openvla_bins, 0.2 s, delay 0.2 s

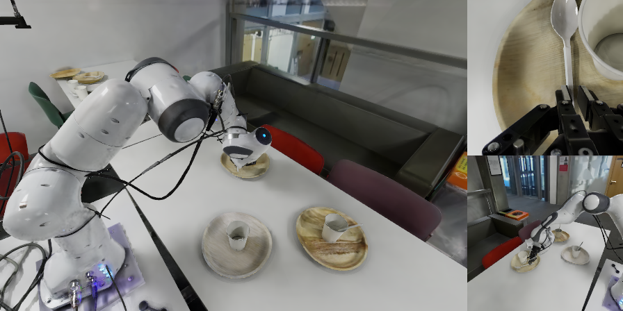R 25 45 1130, -25 34 91, 96 18 20, 15. Camera 765, 3 -78 -63

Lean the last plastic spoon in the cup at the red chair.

128 128 128 128 128 128 43
